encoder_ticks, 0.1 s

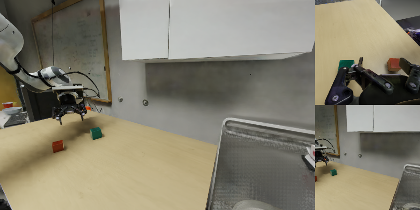R joints 31 27 -5 -105 -31 90 -33, 485 78 118, -28 -73 -62, -94 35 0, 88. Camera 197 -596 365, 84 48 -24, 50 -87 2
2396,2351,1992,853,1692,3071,1675,88

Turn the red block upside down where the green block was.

2406,2303,2008,761,1715,3106,1723,88
